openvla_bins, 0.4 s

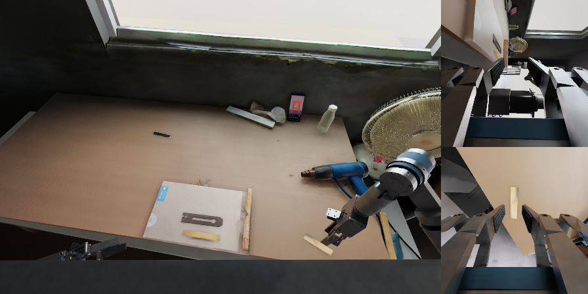R 356 298 700, -1 64 77, 56 -63 53, 35. L -317 305 655, 94 -26 21, -1 -66 -75, 47. Base. Camera 1020, -1 -64 -77

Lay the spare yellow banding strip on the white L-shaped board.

129 150 157 128 132 134 100 128 128 128 128 128 128 131 128 128 128
